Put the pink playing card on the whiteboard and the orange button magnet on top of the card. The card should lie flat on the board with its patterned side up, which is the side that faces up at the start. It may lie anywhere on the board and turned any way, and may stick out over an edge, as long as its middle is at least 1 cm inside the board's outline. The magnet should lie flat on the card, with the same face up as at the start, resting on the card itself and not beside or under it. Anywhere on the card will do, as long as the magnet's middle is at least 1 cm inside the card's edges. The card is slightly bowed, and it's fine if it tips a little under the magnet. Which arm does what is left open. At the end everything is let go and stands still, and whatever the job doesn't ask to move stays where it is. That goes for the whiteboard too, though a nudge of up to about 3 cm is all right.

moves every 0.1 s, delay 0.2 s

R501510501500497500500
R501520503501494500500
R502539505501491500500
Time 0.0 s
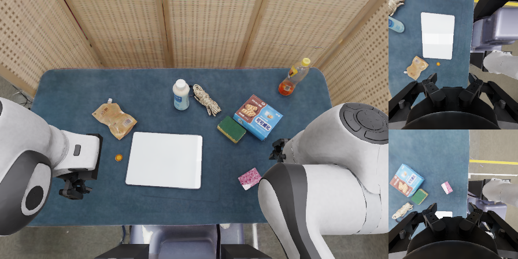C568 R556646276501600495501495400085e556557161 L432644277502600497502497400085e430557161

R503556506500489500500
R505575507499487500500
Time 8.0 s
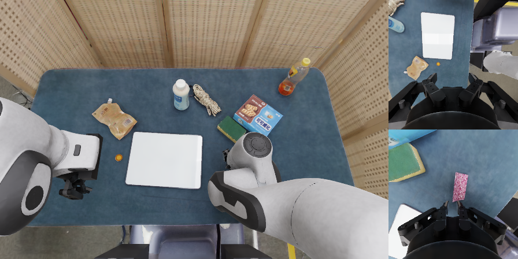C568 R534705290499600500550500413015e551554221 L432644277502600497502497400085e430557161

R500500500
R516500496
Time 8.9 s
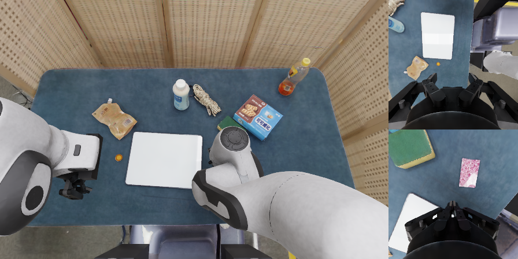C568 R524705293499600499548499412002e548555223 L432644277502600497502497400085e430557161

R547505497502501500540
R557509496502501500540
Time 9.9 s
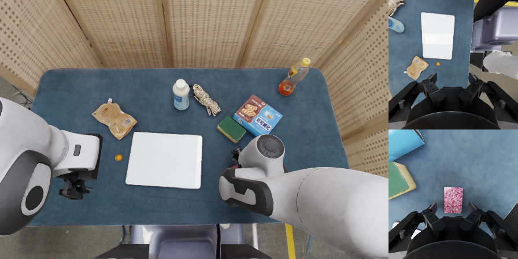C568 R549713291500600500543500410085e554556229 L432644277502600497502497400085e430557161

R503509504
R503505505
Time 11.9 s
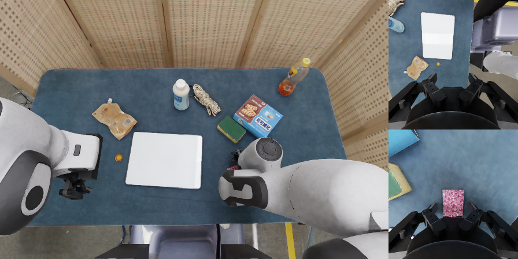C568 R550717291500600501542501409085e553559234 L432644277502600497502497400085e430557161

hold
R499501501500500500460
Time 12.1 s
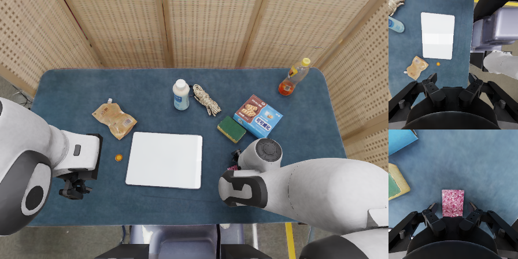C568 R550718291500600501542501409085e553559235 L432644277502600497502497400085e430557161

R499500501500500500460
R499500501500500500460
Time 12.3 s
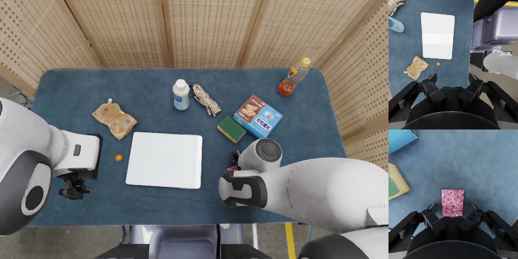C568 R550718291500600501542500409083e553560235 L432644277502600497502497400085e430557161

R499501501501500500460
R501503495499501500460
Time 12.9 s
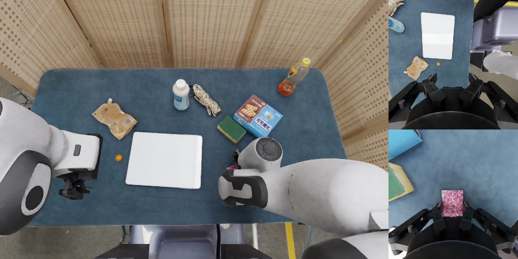C568 R549717292500600502542502409052e553559234 L432644277502600497502497400085e430557161

R501505494
R501505494
R501505494
R501505494
R501505494
R501505494
R501505494
R501505494
R501505494
R501505494
R501505494
R501500494
R500496494
R493484496
R485473497
R467468501499499500490
R450465504
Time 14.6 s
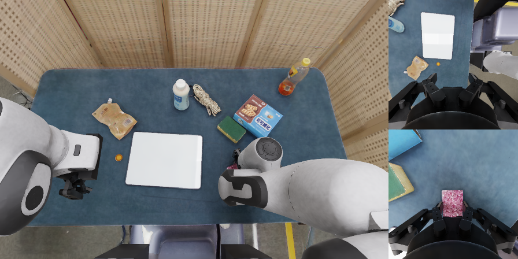C568 R549717293500600502543502410052e553559234 L432644277502600497502497400085e430557161

R437471506499499500490
R432479506
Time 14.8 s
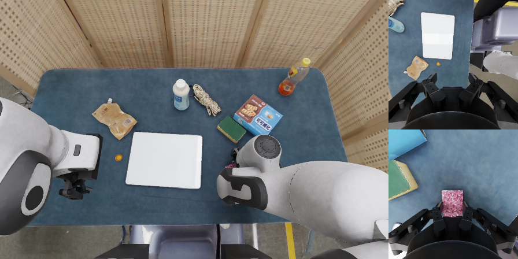C568 R546714294499600502544502410052e552558231 L432644277502600497502497400085e430557161

R433487507498499499490
R436493508498499498490
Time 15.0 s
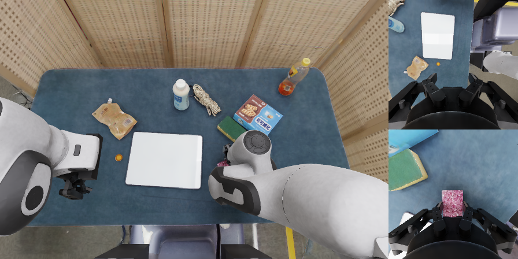C568 R536710296498600502545503411052e550557229 L432644277502600497502497400085e430557161

R439496510498499497490
R440500511498499497490
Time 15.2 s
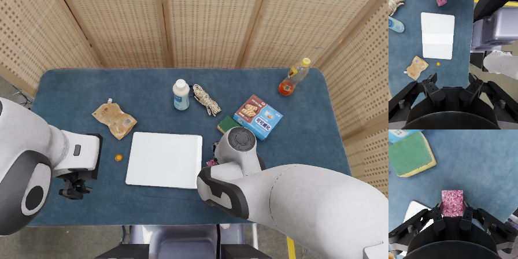C568 R525708297498600502546503411052e547556228 L432644277502600497502497400085e430557161

R440502512498498497490
R440503513499498497490
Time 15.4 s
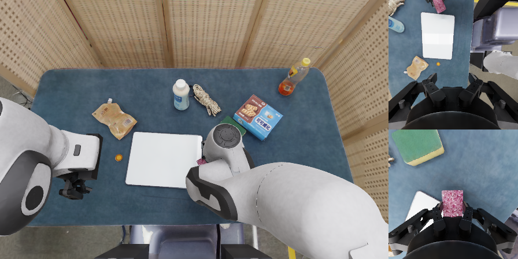C568 R516706298497600502546503411052e545557228 L432644277502600497502497400085e430557161

R442505513499498497490
R444506513499499496490
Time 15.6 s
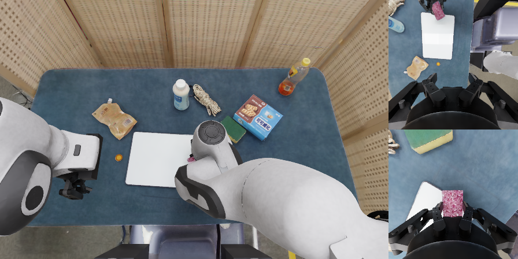C568 R506706300497600502548503412052e542559231 L432644277502600497502497400085e430557161

R453509511499499496490
R461511511499499496490
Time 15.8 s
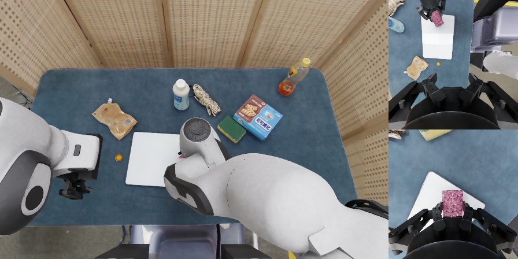C568 R497707302496600502549503413052e538561233 L432644277502600497502497400085e430557161

R476515508499499496490
R487516506500499496490
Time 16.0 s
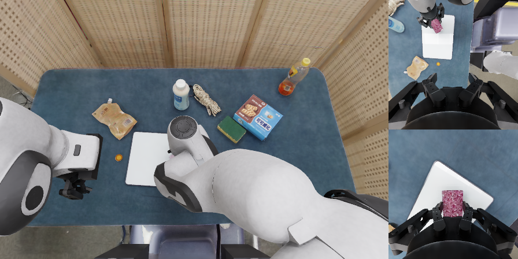C568 R489708304496600501550503413052e535563236 L432644277502600497502497400085e430557161

R496515503500499496490
R500511502500500496490
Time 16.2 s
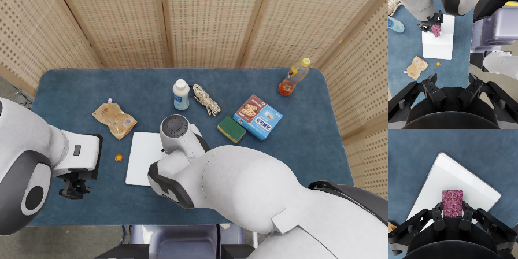C568 R484711305496600501551502414052e533566238 L432644277502600497502497400085e430557161

R501507502501500497490
R501503503502500497490
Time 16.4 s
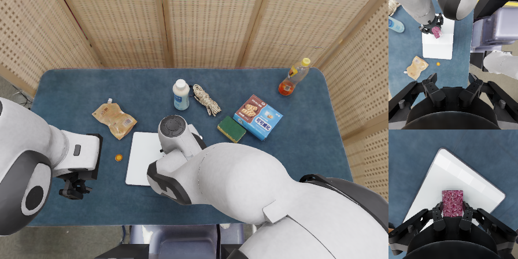C568 R484714305497600499552501414052e532567240 L432644277502600497502497400085e430557161

R501500503502500497490
R501498503502500497490
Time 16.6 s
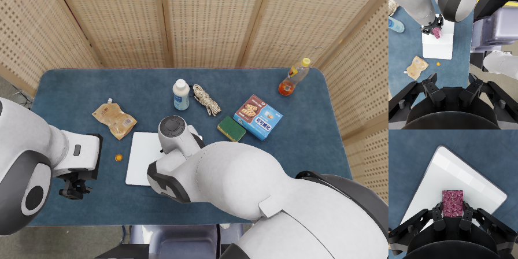C568 R484715305497600499552500414052e531568241 L432644277502600497502497400085e430557161

R501498502502501497490
R502498502502501497490
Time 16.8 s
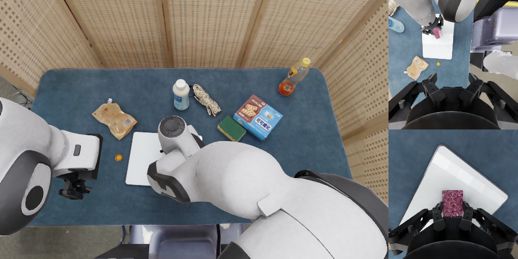C568 R484716305498600499552500415052e531569242 L432644277502600497502497400085e430557161

R502498502502501497490
R501498502502501498490
R500498501
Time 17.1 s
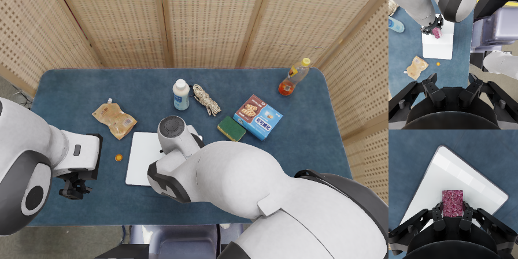C568 R484716305498600499552500414052e531569242 L432644277502600497502497400085e430557161

R500498500
hold
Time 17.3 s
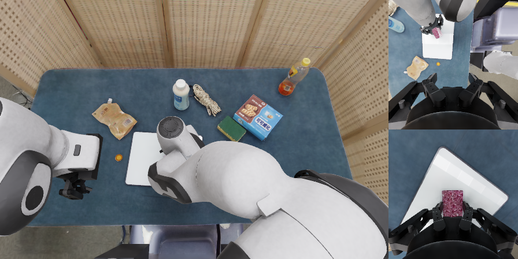C568 R484715305499600500552501414052e531569242 L432644277502600497502497400085e430557161

R501498500
R501498500
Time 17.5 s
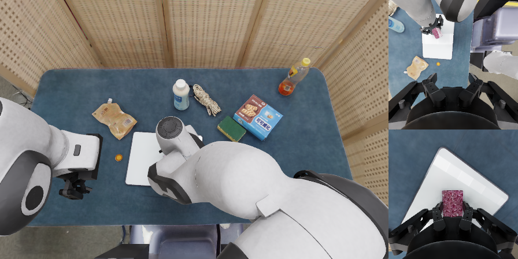C568 R484715305500600501551501414052e531569242 L432644277502600497502497400085e430557161

R501498500
hold
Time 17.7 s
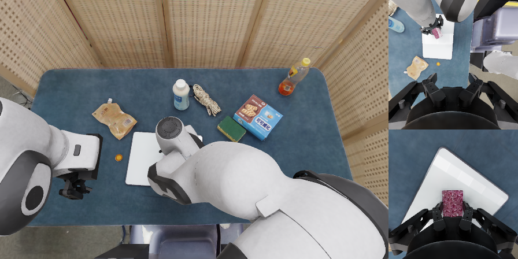C568 R484715305500600501551501414052e530569242 L432644277502600497502497400085e430557161

hold
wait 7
R501500498
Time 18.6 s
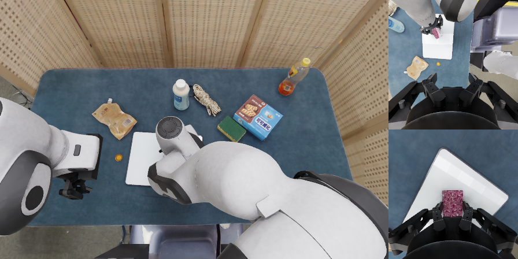C568 R484715306500600501551501414052e531569241 L432644277502600497502497400085e430557161

R501500498
R501500498
R501500498
R501502498
R501503498
R501503498499499500533
R501503499500499500533
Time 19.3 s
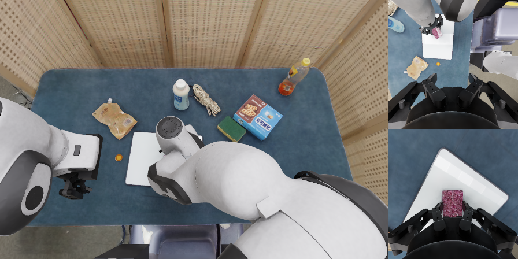C568 R484715306500600501551501414052e531568241 L432644277502600497502497400085e430557161

R500502500500499500533
R500502500500499500525
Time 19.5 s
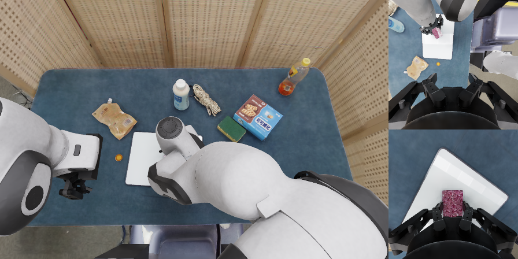C568 R484715305500600501551501414056e531568241 L432644277502600497502497400085e430557161

R500496500500500500512
R500489500
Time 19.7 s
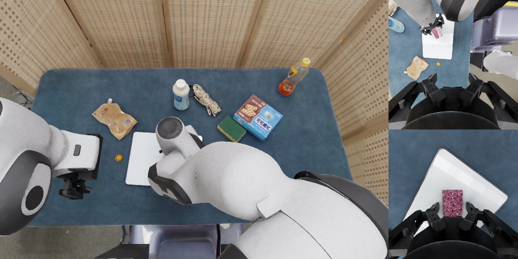C568 R484715305500600501551501414078e531568241 L432644277502600497502497400085e430557161

R501475500 L499510505500501500481
R502461499 L498519509500502500481
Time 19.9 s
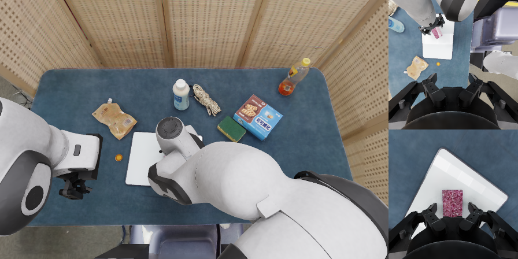C568 R484715305500600501551501414085e531568241 L432644277502600497502497400085e430557161

R515447495 L495538518501503500483
R528437492 L493555525500504501500
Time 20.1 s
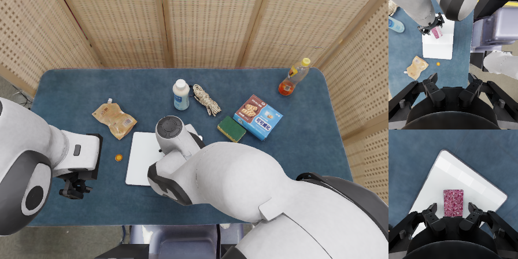C568 R484713306500600502551502414085e531567240 L432644277502600497502497400075e430557161

R551446487 L490574533499505501500
R569458483 L487586538498506501500
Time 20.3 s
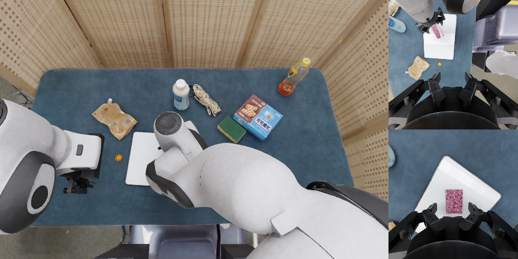C568 R485706307501600502551502414085e534564236 L432648279502600499502499400066e430556163

R581473479497499502500 L485593542497506501500
R585483477497500502500 L484597544497506501500
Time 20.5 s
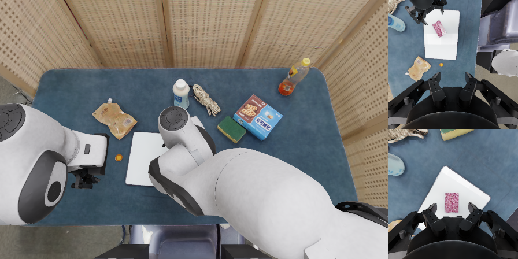C568 R492697307502600503551502414085e538559230 L431657284502600501501501400066e430553171

R584488477497500502500 L484596542497506501500
R581488479 L486594542497507502500
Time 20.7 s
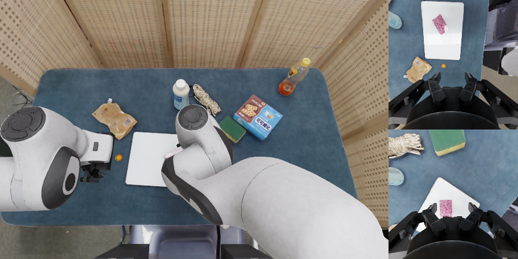C568 R504693305502600503551501414085e544555224 L430669289502600501499501400066e430550184

R571488482 L488584537498507501500
R563488484499500503500 L491576532498507501500
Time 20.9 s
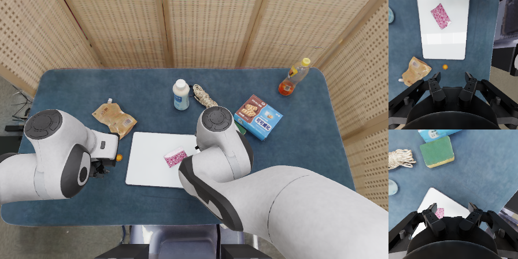C568 R518692302502600501551500414085e548553218 L428683294501600501497501400066e430550200

R550489486500500503500 L493563525499506500500
R541490488500500503500 L495553519500505500500
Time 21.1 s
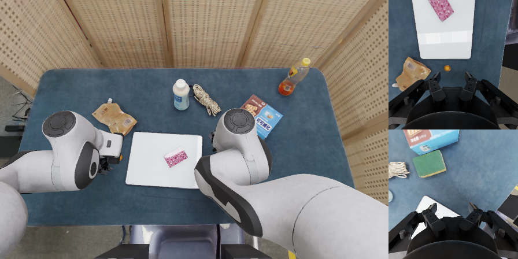C568 R530690300503600501551500414085e551552214 L426695298500600500494500400066e430552215

R528492491499499503500 L496540514501504500500
R519494493499499503500 L498532510501504500500
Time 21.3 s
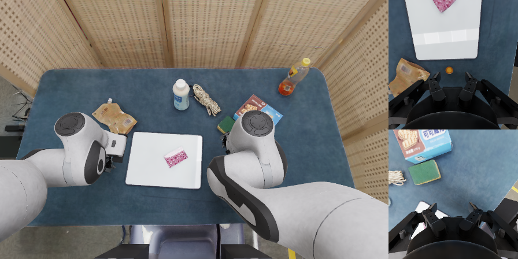C568 R538689298503600501551500414085e554551211 L425704301500600499491499400066e430555226

R510496495 L499523508501503499500
R504497497 L499518507
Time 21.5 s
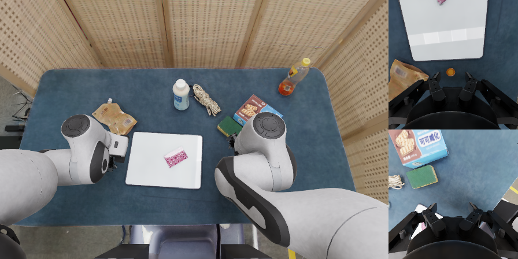C568 R543688297502600502551500414085e555550208 L425710302499600500490500401066e430558232

R500498497 L500514506
R500498498 L500512505
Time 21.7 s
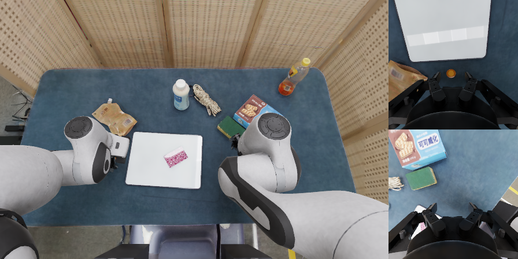C568 R545688297502600502551500414085e555550207 L425713303499600500489500401066e430559235

R500497498 L500510505
R500497498 L500508505
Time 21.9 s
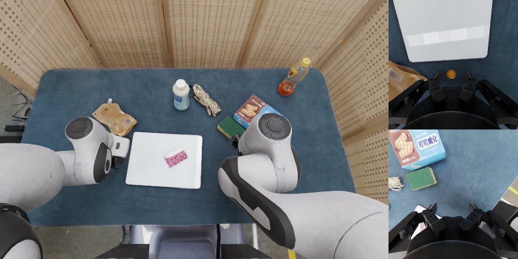C568 R545688297502600502551500414085e555550207 L425714303499600500489500401066e430560237

R500497498 L499507505
R500498499 L499507505
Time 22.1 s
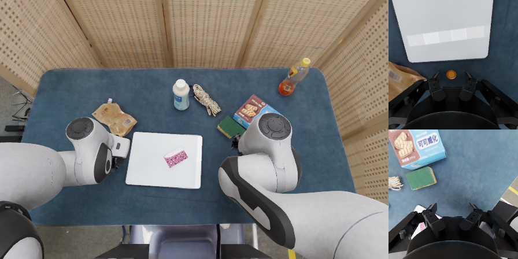C568 R545688296502600501551500414085e555550207 L425715303499600500489500401066e431560237

L499507505
L499507504
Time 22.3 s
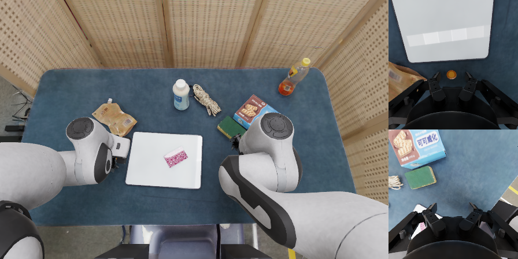C568 R545688296500600501552500414085e555550207 L425715303499600500488500401066e430561237

L499506503
L500504502
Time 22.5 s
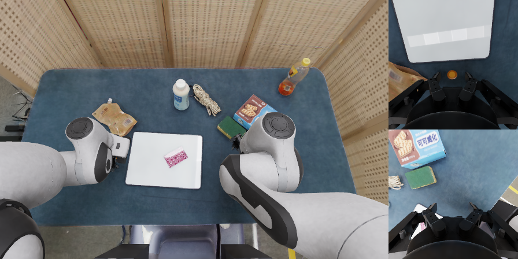C568 R545687296500600501552501414085e556550206 L425715304500600500488500401066e430561238

hold
hold
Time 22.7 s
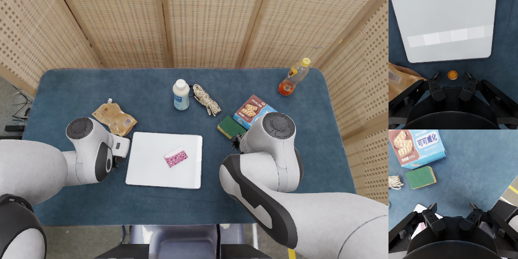C568 R545687296500600501552501414085e556550206 L425717304500600500488500401066e430562239

L501497499
L500497499
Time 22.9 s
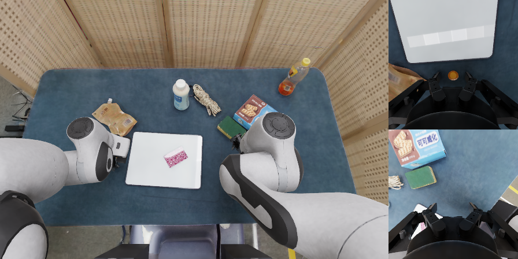C568 R545687296500600501552501414085e556550206 L425717304500600500487500401066e430562240

L500497499
L500497499
L500497499
L500497499
L500497499
L500497499
L500497499
L500497499
L500497499
L500497498
L500498498
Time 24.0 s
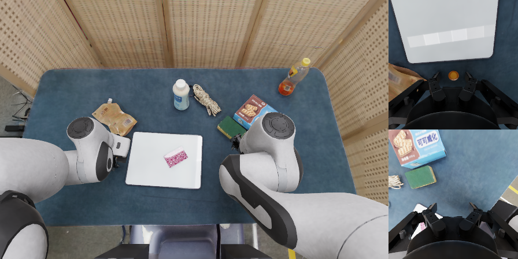C568 R544687296500600500552501414085e556550206 L425717305500600500487500401066e430562240

L500499497
L500500496
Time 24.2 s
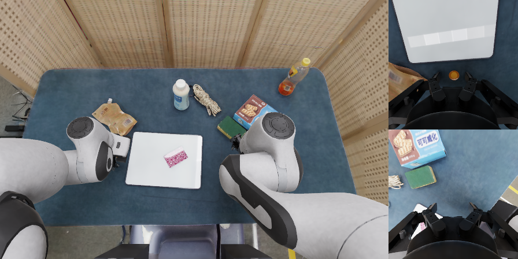C568 R544687296500600500552501414085e556550206 L425717305500600501487501401066e430562240

L500500496
L500500497
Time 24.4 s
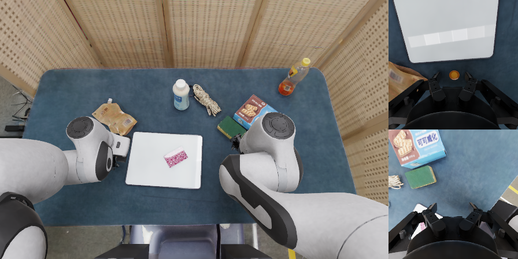C568 R544687296500600500552501414085e556550206 L425716305500600501487501401066e430562239

L500500498499500500460
L500500499499500500460
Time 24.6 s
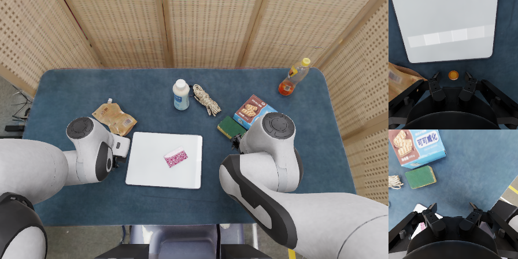C568 R545687296500600500552501414085e556550206 L425717304500600501487501401066e430562239

L500500500499500500460
L500500500499500500460
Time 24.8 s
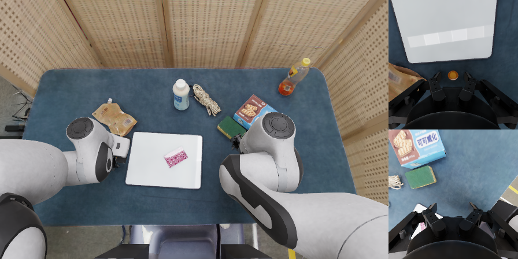C568 R545687296500600500552501414085e556550206 L425717304500600501487501401055e430562239

L500500500499500500469
L500500500500500500473
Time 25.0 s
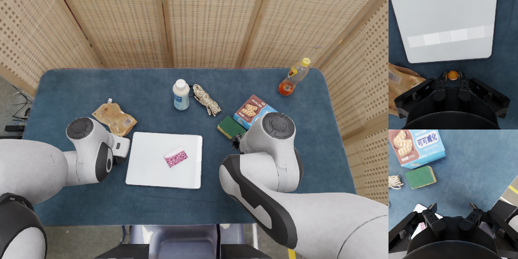C568 R545687296500600500552501414085e556550206 L425716304500600500487500401029e430562239

L500501500500500500473
L500501501500500501473
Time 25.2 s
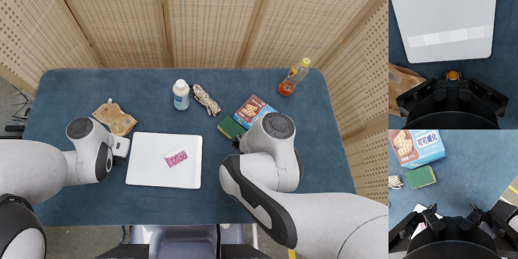C568 R545687296500600500552501414085e556550206 L425716304501600500487500401027e430562239

hold
hold
hold
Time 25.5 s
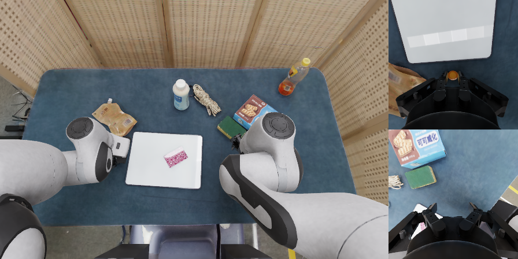C568 R545687296500600500552501414085e556550206 L425716304500600500487500401027e430562239

hold
hold
